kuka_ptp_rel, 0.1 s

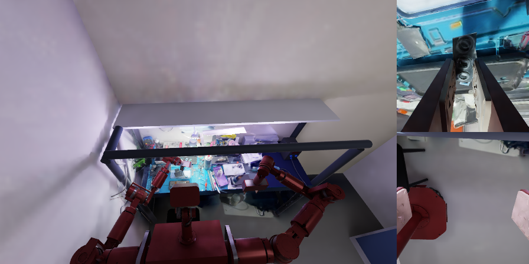R joints 32 34 13 -110 92 101 53, 334 -413 147, 1 -1 -100, 2 -100 1, 74. L joints -25 106 123 32 -24 -82 -17, 622 34 58, 45 -12 -89, 26 97 -1, 11. Camera -62 -35 1186, 68 -4 -73, -6 -100 0

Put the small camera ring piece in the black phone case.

L: PTP_REL {A1 0.44, A2 -1.67, A3 -0.55, A4 -0.64, A5 -2.48, A6 3.64, A7 5.78}
L: GRIP(7.6)
